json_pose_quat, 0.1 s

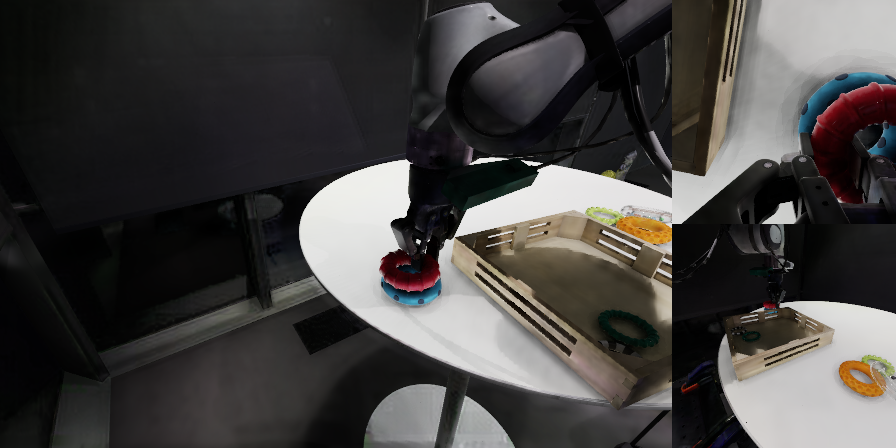R 589 220 46, 0 1 -100, 0 100 1, 29. Camera 278 557 360, 77 -42 -48, -50 -86 -4
{"arm": {"position": [0.589, 0.220, 0.046], "rotation": [0.001, 0.002, -1.000, -0.005], "gripper": 0.029}}

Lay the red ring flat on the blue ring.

{"arm": {"position": [0.586, 0.216, 0.051], "rotation": [-0.002, 0.003, -1.000, 0.001], "gripper": 0.000}}
